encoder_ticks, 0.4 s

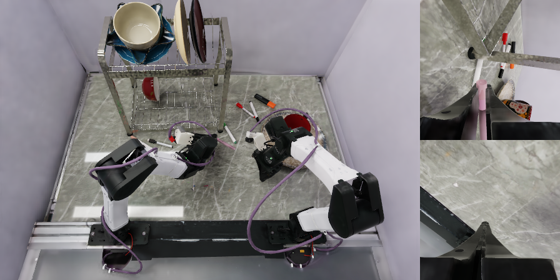R joints 18 78 51 -56 -22 -17, 181 -189 86, 0 39 -92, 62 -72 -31, 0. L joints -52 109 49 26 -38 -98, 355 -18 73, 89 -14 -43, 38 -29 88, 11. Camera -172 20 956, 50 -3 -87, -1 -100 2
2249,2934,2629,1408,1800,1850,0,1457,3284,2611,2346,1618,938,11

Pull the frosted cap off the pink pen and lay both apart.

2309,2899,2620,1449,1827,1943,49,1461,3208,2584,2252,1689,961,0
